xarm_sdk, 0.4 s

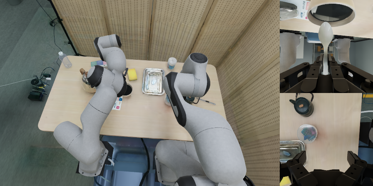R 329 -249 302, 0 -1 -100, -100 0 0, 85. L 483 126 161, -89 -34 -32, 36 -93 -1, 9. Camera -96 -40 1092, 46 3 -89, 10 -99 2
right.set_servo_cartesian([329.0, -248.9, 302.2, 179.7, -0.6, -90.2])
right.set_gripper_position(850)
left.set_servo_cartesian([483.0, 126.4, 161.3, -178.6, 71.4, 22.2])
left.set_gripper_position(89)

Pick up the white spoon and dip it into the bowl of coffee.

left.set_servo_cartesian([475.5, 142.9, 108.0, -180.7, 77.6, 19.6])
left.set_gripper_position(1)
